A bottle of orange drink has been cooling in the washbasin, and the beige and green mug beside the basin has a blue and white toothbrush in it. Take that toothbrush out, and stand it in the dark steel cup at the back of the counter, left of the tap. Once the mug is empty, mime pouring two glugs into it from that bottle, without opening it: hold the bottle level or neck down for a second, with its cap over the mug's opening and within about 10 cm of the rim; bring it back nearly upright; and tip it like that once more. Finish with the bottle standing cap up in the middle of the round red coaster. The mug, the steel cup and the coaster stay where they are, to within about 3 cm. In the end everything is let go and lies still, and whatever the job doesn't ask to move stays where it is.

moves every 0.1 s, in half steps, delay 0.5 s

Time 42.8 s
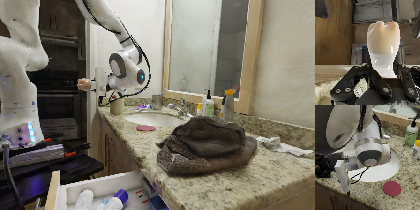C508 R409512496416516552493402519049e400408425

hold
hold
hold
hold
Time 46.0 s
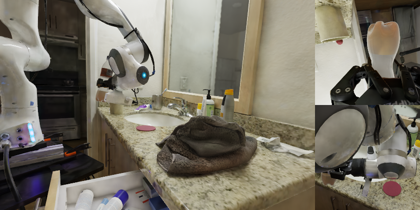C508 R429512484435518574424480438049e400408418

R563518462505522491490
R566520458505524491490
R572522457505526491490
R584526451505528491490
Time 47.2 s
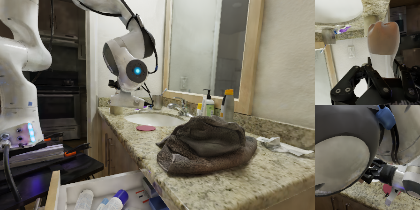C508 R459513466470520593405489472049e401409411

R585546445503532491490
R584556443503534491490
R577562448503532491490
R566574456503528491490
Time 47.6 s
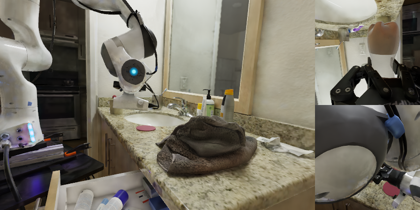C508 R469513460483519597401492485049e403410408

R555582463503524491490
R546582469501522492490
R533580477501516494490
R522574483499510496490
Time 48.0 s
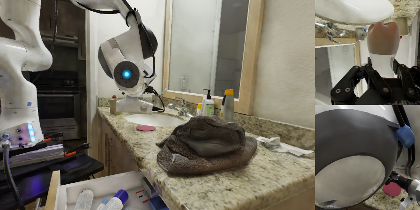C508 R481515453501519598400495502049e405411406

R514568486499506496490e539536466
R512560488e533532467
R509554491
R505550495
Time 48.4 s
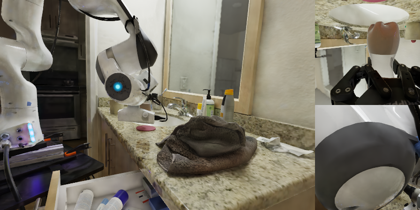C508 R489522448515517598401498515049e410415403

R504550497
R502546500
R502544500
R502542500
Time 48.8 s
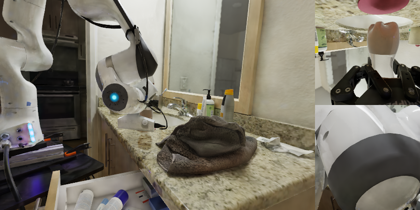C508 R491528447518516597402499519049e414417401

R500538500
R500536500
R500534500
R500532500
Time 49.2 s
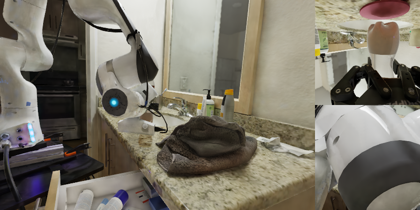C508 R491531446519516597402499519049e416419399

R500530500
R500530500
R498526500
R498520500
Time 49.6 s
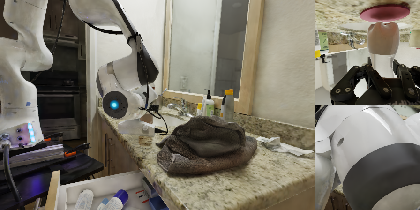C508 R491532446519516597402499519049e417420399

R498512498
R498506500
R498506500
R498506500
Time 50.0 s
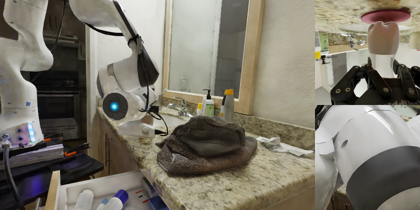C508 R491534446519517597402500519049e417421398

R498506500
R500506500
R500506500
R500506500
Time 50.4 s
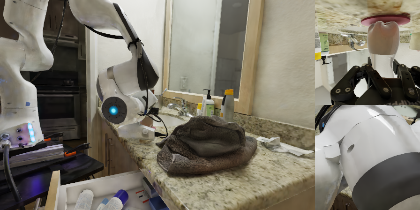C508 R491535446519516597402500520049e418422397

R500506500
R500506500
R500506500
R500510500
R500512500
R500512500
R500512500
R500512500498500500525
R500512500498500500525
R500512500498500500525
R498504500500500502519
R496494503502500502510
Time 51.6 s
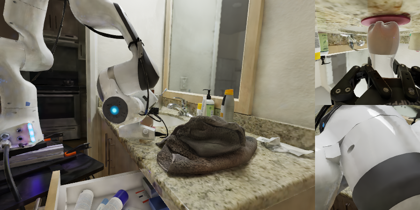C508 R491535446519516597402500519049e418422397

R496486501
R496486501
R496486501
R496486501
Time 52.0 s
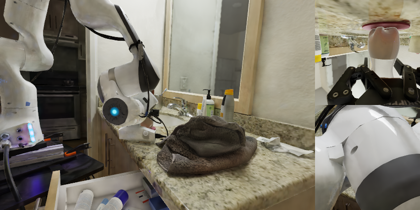C508 R492538446519517597402500519068e419423397

R496486501
R496488501
R496490499
R496494499
R494496489
R491496481
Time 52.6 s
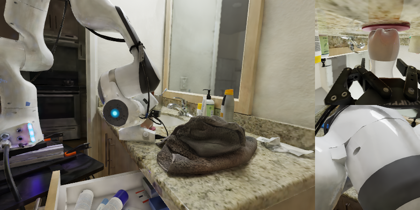C508 R492538446519517597402500519074e420423396

R485490458
R482484436
R480462420
R482442410
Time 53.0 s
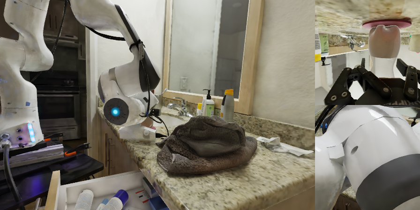C508 R492536446519516597402500519074e419423396

R486424421
R490412435
R493426456
R494444475
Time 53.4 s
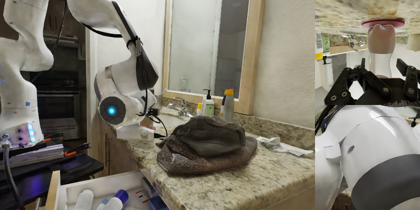C508 R490535441519517597402500519074e417422396

R494472487
R495492495
R493502497
R493506497
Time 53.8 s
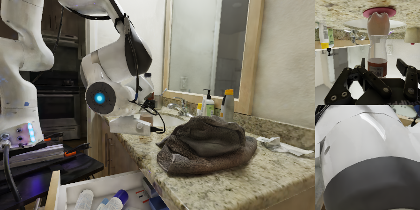C508 R488524429519516597402500520074e411418395

R495506497
R497506496
R497504496
R499504496
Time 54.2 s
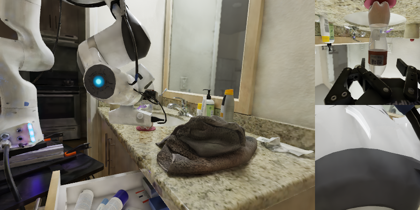C508 R488518427519517597402500519074e407415396

hold
hold
R503502504
R503502504
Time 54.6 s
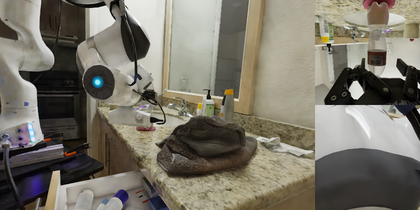C508 R487518427519517597402500519074e407415396

R502504502
R502504500
R502504498
R502502498
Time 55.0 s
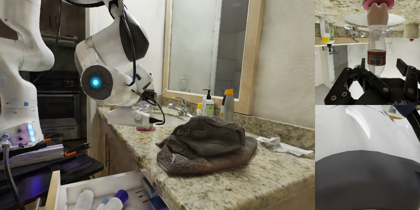C508 R487518426519517597402500519074e407415396

hold
hold
hold
hold
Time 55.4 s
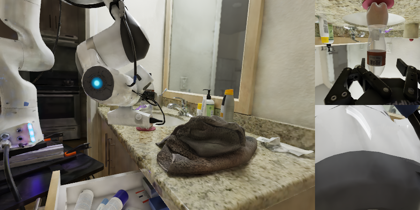C508 R487519427519516597402499519074e407415395

hold
hold
hold
hold
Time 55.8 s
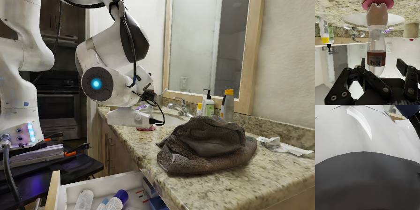C508 R487519427519516597402499519074e407415395

hold
hold
hold
hold
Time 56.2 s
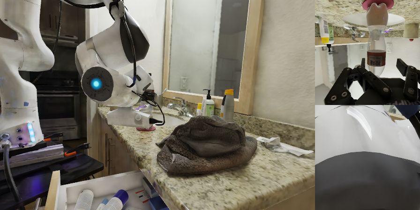C508 R487519427519516597402499519074e407415395

hold
hold
hold
hold
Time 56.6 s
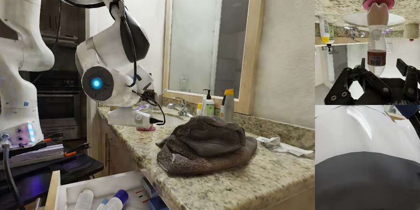C508 R487519426519517597402500519074e407415395

done
